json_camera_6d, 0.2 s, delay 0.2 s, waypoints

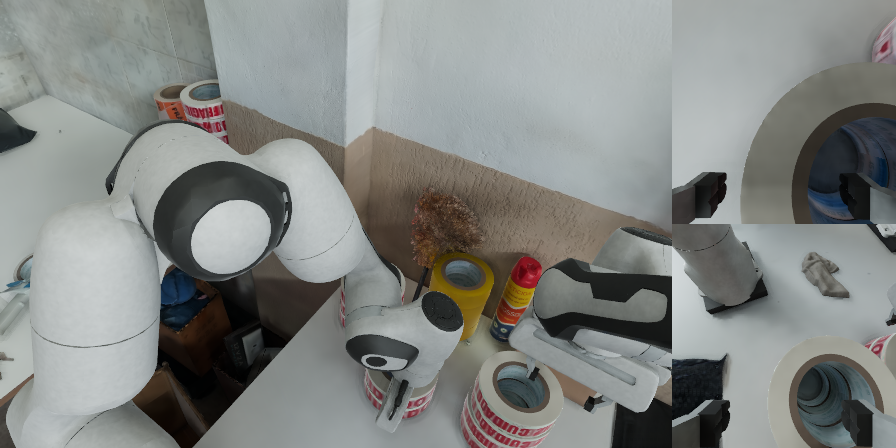R 361 263 694, -17 87 45, -80 -39 45, 77. L 118 325 848, -15 69 71, 42 -60 68, 78. Camera 873, 0 -75 -66
{"right": {"position": [0.361, 0.263, 0.694], "rotation": [-0.574, 0.284, -0.768, -0.800, -0.393, 0.453], "gripper": 0.077}, "left": {"position": [0.118, 0.325, 0.848], "rotation": [-0.893, -0.400, 0.204, 0.424, -0.602, 0.677], "gripper": 0.078}}

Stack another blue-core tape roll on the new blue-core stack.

{"right": {"position": [0.362, 0.263, 0.693], "rotation": [-0.573, 0.286, -0.768, -0.801, -0.393, 0.451], "gripper": 0.078}, "left": {"position": [0.109, 0.249, 0.821], "rotation": [-0.891, -0.408, 0.200, 0.427, -0.598, 0.679], "gripper": 0.078}}
